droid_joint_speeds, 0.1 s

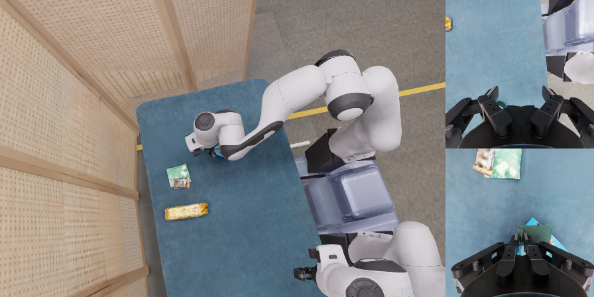R joints -10 34 11 -103 -9 136 -59, 655 -245 83, 0 0 -100, 33 -94 -1, 9. L joints 0 -40 0 -153 0 112 45, 331 251 311, 0 -1 -100, -100 0 0, 85. Camera 616 97 1234, -2 -28 -96, -100 6 0

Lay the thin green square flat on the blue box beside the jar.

[0.01, 0.00, -0.01, -0.01, 0.01, 0.00, -0.01, 1.00, 0.00, 0.00, 0.00, 0.00, 0.00, 0.00, 0.00, 0.00]
